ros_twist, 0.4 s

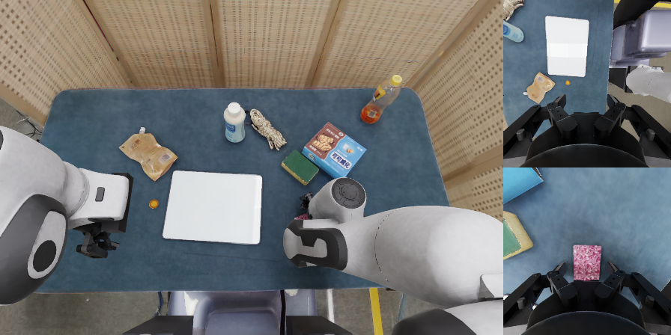R 383 -222 16, 1 0 -100, -90 -43 -1, 85. L 324 247 309, -3 -2 -100, -100 -3 3, 85. Camera 230 -12 877, 36 -2 -93, 0 -100 3

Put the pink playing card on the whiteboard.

right_twist: {linear: {x: -0.003, y: 0.000, z: -0.013}, angular: {x: 0.00, y: 0.00, z: 0.00}}
right_gripper: {position: 0.085}
left_twist: {linear: {x: 0.000, y: 0.000, z: 0.000}, angular: {x: 0.00, y: 0.00, z: 0.00}}
left_gripper: {position: 0.085}
